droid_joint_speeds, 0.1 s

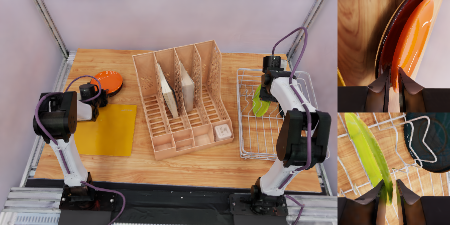R joints -3 98 74 -36 21 8, 387 -386 126, 45 -39 -81, -35 -90 24, 14. L joints 5 113 46 33 -4 -91, 477 319 28, 81 13 -57, 57 6 82, 7. Camera -189 -7 953, 52 3 -85, 3 -100 -2

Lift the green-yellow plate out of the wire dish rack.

[0.00, 0.00, 0.00, 0.00, 0.00, 0.00, 1.00, -0.02, -0.33, -0.22, -0.11, -0.02, 0.00, 0.77]
